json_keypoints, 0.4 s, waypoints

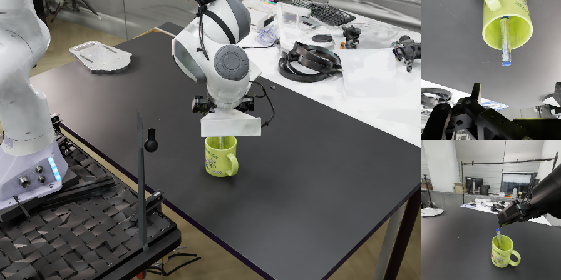R 401 -254 206, 43 48 -76, -75 67 0, 88. Camera -383 -1014 907, 57 58 -59, 72 -70 0
{"arm": {"points": [349.8, -312.1, 297.0, 441.9, -290.0, 205.5, 361.0, -217.8, 205.7]}}

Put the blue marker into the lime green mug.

{"done": true}
